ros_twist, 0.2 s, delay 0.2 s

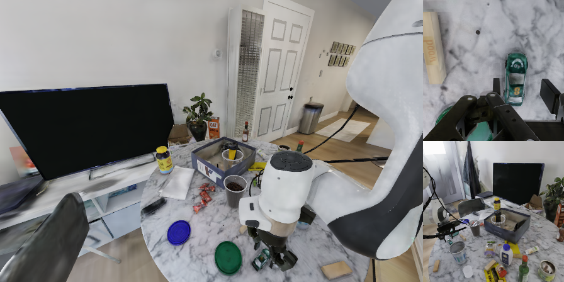R 377 283 35, -1 1 -100, -99 15 1, 51. Camera 330 533 530, 65 -61 -44, -69 -72 -3

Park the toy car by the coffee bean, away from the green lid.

twist: {linear: {x: 0.000, y: 0.001, z: -0.020}, angular: {x: 0.00, y: 0.00, z: 0.00}}
gripper: {position: 0.050}
